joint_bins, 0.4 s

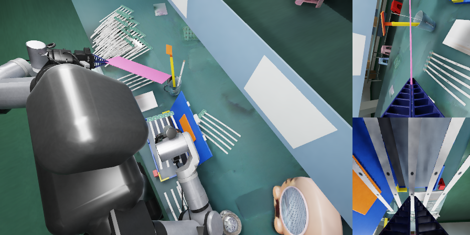R joints -46 -27 56 -124 -45 82 95, 231 90 148, 6 43 -90, -99 15 0, 9. L joints 73 38 44 -102 158 52 -101, 120 539 272, 89 -12 -45, -46 -34 -82, 3. Camera 142 -192 969, 19 37 -91, 89 -46 0

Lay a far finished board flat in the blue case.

132 144 141 156 142 114 115 0 128 128 128 128 128 128 128 0
